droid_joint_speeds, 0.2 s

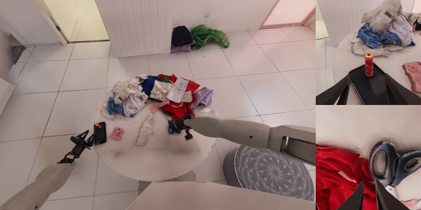R joints -42 -38 90 91 80 28 47, 459 -80 49, 25 8 -97, -30 95 0, 17. L joints -18 55 -28 -66 59 -45 23, 398 519 70, 92 -34 -18, -35 -94 -1, 51. Torso joints -226. Base. Head 0 62. Camera 162 60 894, 47 2 -88, 0 -100 -2

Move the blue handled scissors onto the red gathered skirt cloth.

[0.12, 0.00, -0.02, 0.03, -0.12, -0.22, 0.21, 0.79, 0.00, 0.00, 0.00, 0.00, 0.00, 0.00, 0.00, 0.43, 0.000, 0.000, 0.000, 0.00, 0.00, 0.00]
